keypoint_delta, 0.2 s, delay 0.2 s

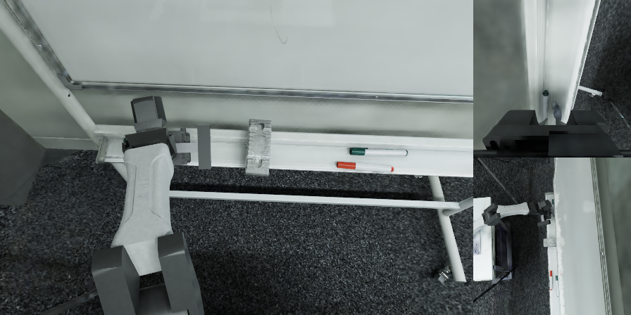R -195 650 350, -3 88 48, 3 48 -88, 16. Camera 695, 1 89 45, 100 -1 0

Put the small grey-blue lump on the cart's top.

R497514498501506489501500495
